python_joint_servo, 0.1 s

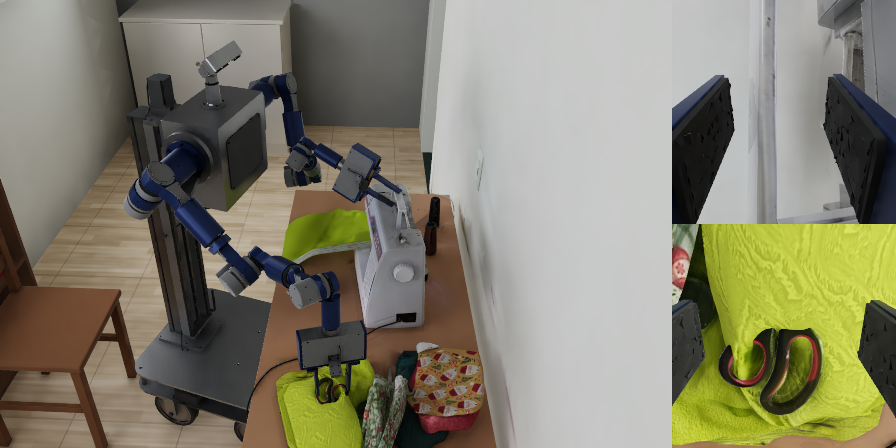R joints -38 81 124 -61 -24 105 21, 554 -522 144, 3 -5 -100, -85 -53 0, 66. L joints -110 -112 158 -105 48 89 34, 538 34 348, 93 -16 -32, -35 -16 -92, 39. Camera 907 -1476 1309, -28 78 -56, 94 34 0
right.servo_j([-0.658, 1.413, 2.166, -1.058, -0.416, 1.838, 0.369])
right.gripper.move(0.066)
left.servo_j([-1.915, -1.961, 2.764, -1.841, 0.846, 1.546, 0.585])
left.gripper.move(0.039)

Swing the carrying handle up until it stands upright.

right.servo_j([-0.670, 1.418, 2.164, -1.074, -0.414, 1.839, 0.364])
right.gripper.move(0.067)
left.servo_j([-1.915, -2.005, 2.743, -1.935, 0.759, 1.639, 0.648])
left.gripper.move(0.040)
